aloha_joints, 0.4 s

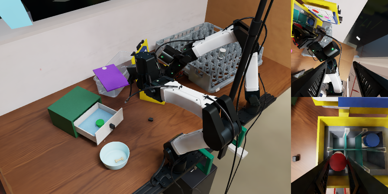R joints 38 107 72 -24 3 3, 374 10 90, 44 26 -86, 52 -85 1, 37. L joints 0 54 41 2 52 -106, 295 121 322, 62 -77 -12, 37 15 92, 60. Camera -356 698 881, 58 -48 -66, -63 -77 0
[0.002, 0.937, 0.715, 0.028, 0.903, -1.852, 0.62, 0.655, 1.860, 1.254, -0.425, 0.050, 0.058, 0.38]

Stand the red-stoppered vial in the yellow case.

[0.002, 0.937, 0.715, 0.028, 0.903, -1.852, 0.62, 0.655, 1.860, 1.253, -0.424, 0.054, 0.058, 0.54]
